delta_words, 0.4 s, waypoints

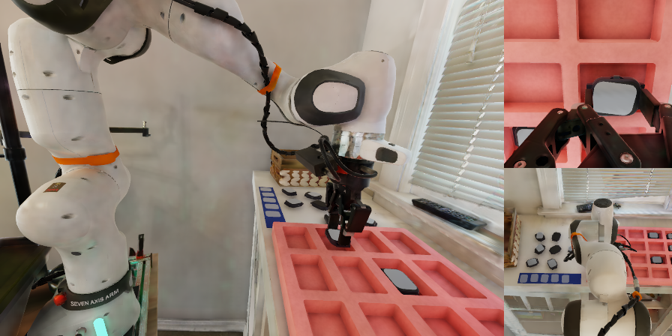R 204 234 384, 0 100 0, -2 0 100, 52. Camera 286, 2 26 97, 100 -7 0

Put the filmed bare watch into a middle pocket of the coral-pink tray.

R left 4 down 14 away 1 cw 1 open 14
